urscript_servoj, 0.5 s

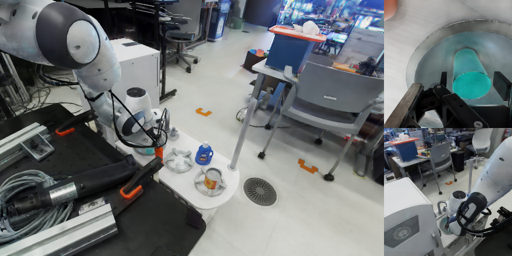R joints 21 98 -1 -63 9 175 -14, 612 231 -3, 21 10 -97, -44 90 0, 65. Camera 166 -335 675, 64 46 -61, 64 -76 10
servoj([0.3723, 1.7049, -0.0105, -1.0979, 0.1493, 3.0483, -0.2358])
rq_move(66)

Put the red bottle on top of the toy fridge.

servoj([0.3565, 1.4287, 0.0068, -1.4589, 0.1506, 3.1347, -0.2577])
rq_move(68)
